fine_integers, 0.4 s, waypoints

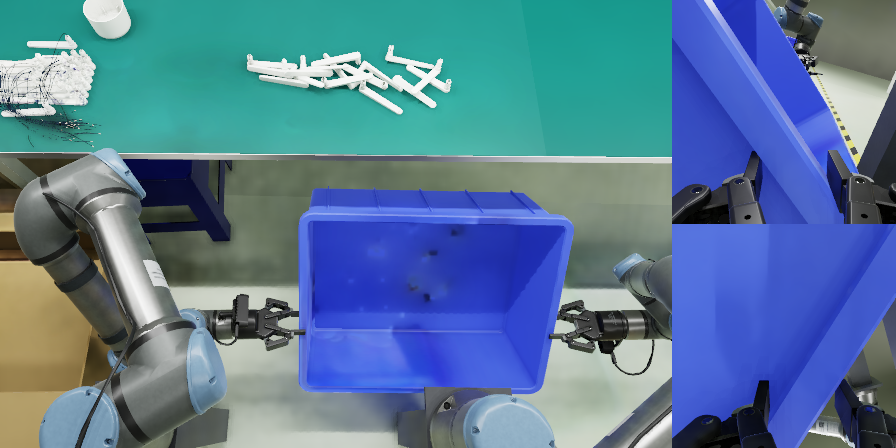R 253 -620 363, -2 98 -18, -97 3 26, 47. L 252 26 365, 6 -99 -9, -96 -8 27, 46. Camera 20 -44 1694, 36 -1 -93, 1 -100 2
25316,-62049,36295,-11988,15439,13052,4666,25183,2613,36469,14400,-10262,10105,4593

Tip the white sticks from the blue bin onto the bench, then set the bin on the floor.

26969,-62131,34659,-10351,17452,15363,2371,26999,2236,34954,15336,-8161,7743,2426
